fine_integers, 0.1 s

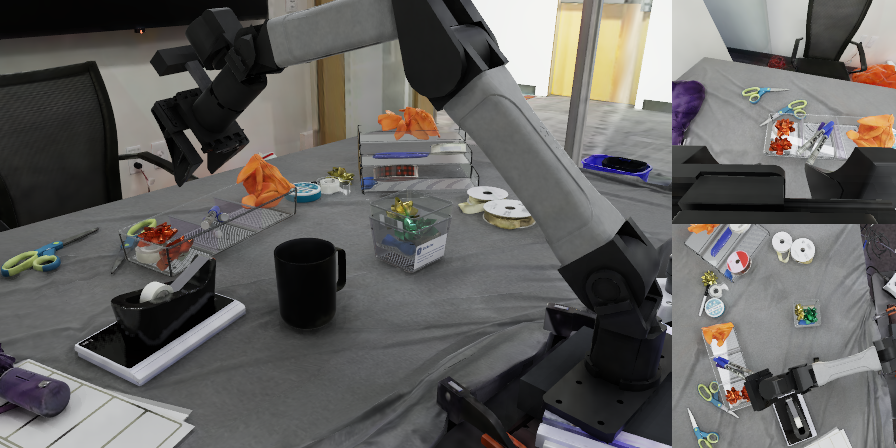R 603 114 168, 74 18 -64, 25 -97 1, 65. Camera -168 542 440, 68 -62 -39, -68 -73 -2
60321,11441,16788,-27407,-3526,-12769,6539

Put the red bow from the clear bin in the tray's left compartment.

59631,11695,18150,-27334,-3370,-12752,6506
